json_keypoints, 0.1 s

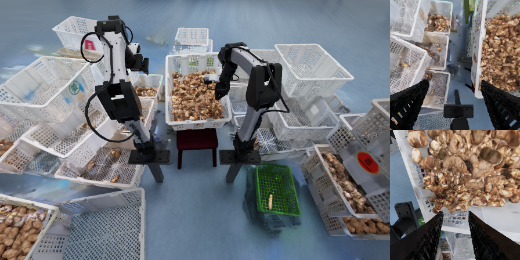R 270 -120 489, 1 22 -98, 99 -15 -2, 46. L 276 275 619, 47 -2 -88, 1 -100 2, 94. Camera -404 7 1039, 62 -1 -78, 0 -100 1
{"right": {"points": [269.2, -146.7, 606.2, 237.8, -115.3, 489.9, 303.1, -125.1, 488.4]}, "left": {"points": [220.2, 276.8, 725.6, 276.6, 217.8, 620.8, 275.5, 331.8, 618.0]}}

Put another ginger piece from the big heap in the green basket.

{"right": {"points": [284.3, -109.9, 617.5, 261.1, -74.5, 500.4, 327.0, -78.7, 504.8]}, "left": {"points": [220.1, 276.9, 725.7, 276.6, 217.9, 620.9, 275.4, 331.8, 618.1]}}
